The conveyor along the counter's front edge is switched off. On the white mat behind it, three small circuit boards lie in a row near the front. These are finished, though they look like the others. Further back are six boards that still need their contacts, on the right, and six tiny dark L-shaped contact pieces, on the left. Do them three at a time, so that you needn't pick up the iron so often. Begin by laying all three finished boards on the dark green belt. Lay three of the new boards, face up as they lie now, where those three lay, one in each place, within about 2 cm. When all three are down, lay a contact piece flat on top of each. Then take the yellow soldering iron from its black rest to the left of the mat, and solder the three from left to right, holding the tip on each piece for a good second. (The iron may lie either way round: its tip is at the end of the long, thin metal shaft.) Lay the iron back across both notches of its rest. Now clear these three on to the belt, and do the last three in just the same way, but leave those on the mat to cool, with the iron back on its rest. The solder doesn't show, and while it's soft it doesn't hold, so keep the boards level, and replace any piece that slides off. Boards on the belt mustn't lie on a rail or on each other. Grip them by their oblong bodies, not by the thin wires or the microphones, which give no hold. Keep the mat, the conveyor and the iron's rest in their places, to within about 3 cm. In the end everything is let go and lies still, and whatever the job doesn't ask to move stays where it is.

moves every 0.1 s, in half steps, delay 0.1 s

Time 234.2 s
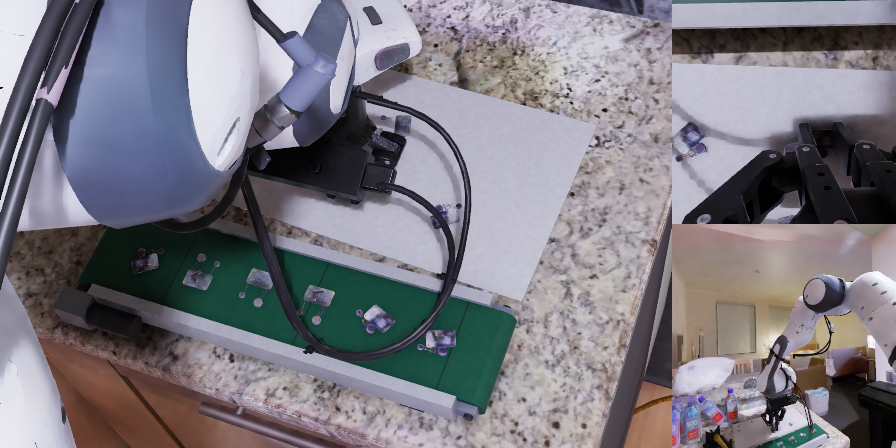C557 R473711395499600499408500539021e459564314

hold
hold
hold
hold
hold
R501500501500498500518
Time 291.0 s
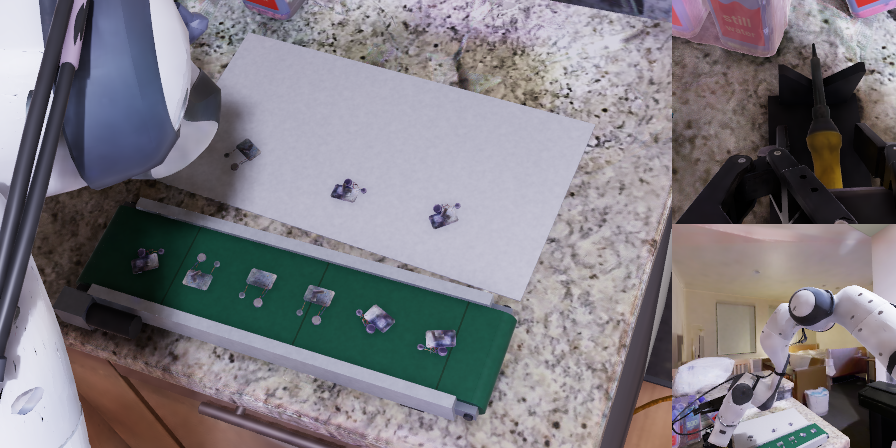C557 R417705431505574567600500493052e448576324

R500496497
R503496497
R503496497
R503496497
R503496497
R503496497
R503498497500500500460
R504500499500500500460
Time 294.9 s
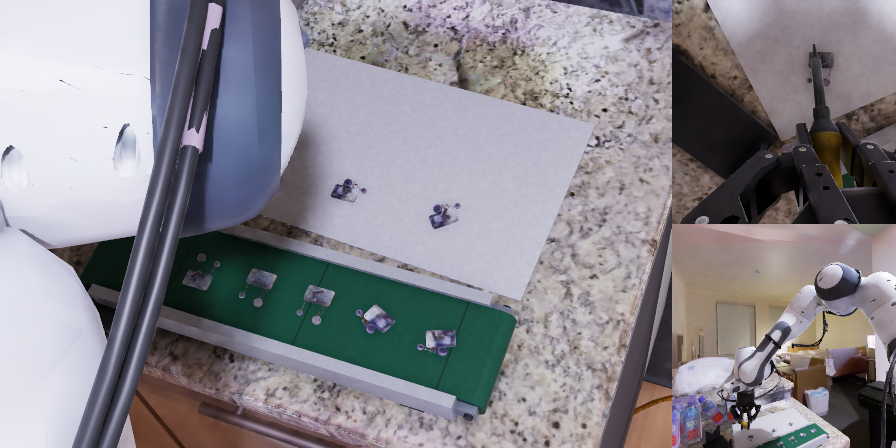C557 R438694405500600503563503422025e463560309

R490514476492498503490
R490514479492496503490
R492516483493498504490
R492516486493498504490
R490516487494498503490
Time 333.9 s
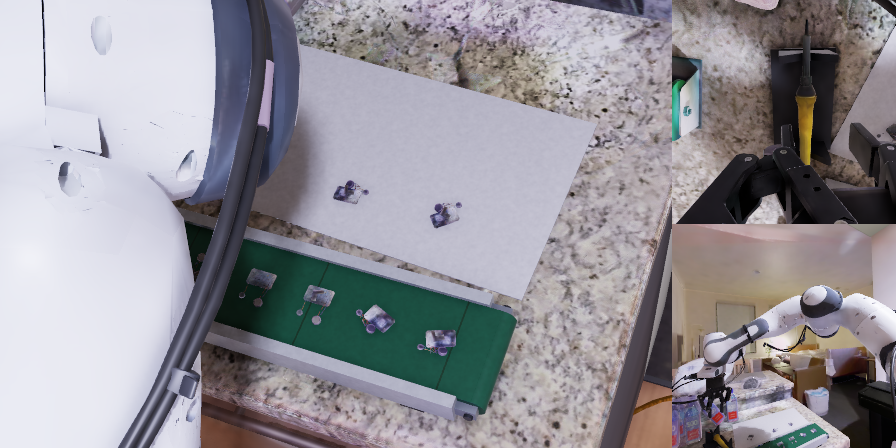C557 R417678430500600499600500495046e460576324

hold
R503498500
done
